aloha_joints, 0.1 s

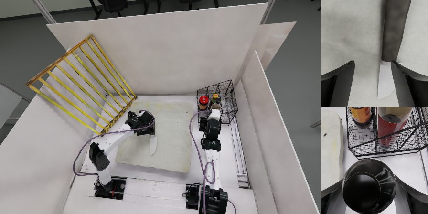R joints -7 74 53 -7 -1 0, 387 -344 194, 85 -9 -52, -11 -99 0, 65. L joints -38 113 101 -62 -17 -46, 344 71 128, 37 7 -93, 19 -98 0, 61. Camera -12 -196 1064, 51 17 -84, 9 -99 -14
[-0.658, 1.969, 1.758, -1.088, -0.295, -0.798, 0.66, -0.125, 1.289, 0.919, -0.123, -0.021, 0.002, 0.71]

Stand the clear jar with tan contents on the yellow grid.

[-0.669, 2.057, 1.954, -1.216, -0.293, -0.775, 0.65, -0.125, 1.289, 0.919, -0.123, -0.021, 0.002, 0.26]
